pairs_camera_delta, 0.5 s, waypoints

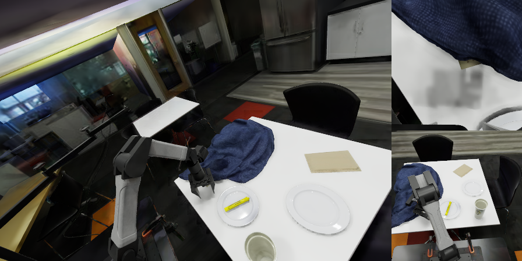R 54 311 762, 33 77 55, 93 -37 -4, 67. Camera 692, -39 -77 -50

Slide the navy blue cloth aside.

position x=-30 y=-6 z=+24 rotation rx=-2.8 ry=-16.7 rz=-11.7 grip=+5
